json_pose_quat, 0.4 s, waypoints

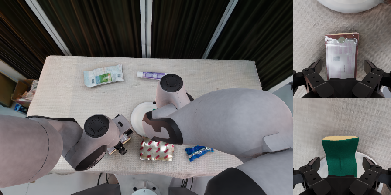R 444 -90 33, 1 -1 -100, -98 -20 -1, 85. L 303 122 20, 0 0 -100, -74 -67 0, 85. Camera 197 -30 846, 37 3 -93, 5 -100 -1
{"right": {"position": [0.444, -0.090, 0.033], "rotation": [0.000, -0.774, 0.633, -0.005], "gripper": 0.085}, "left": {"position": [0.303, 0.122, 0.020], "rotation": [0.000, 0.915, -0.403, 0.001], "gripper": 0.085}}

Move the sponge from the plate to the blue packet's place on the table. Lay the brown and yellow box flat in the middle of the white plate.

{"right": {"position": [0.444, -0.090, 0.034], "gripper": 0.045}, "left": {"rotation": [-0.001, 0.914, -0.405, 0.000], "gripper": 0.045}}
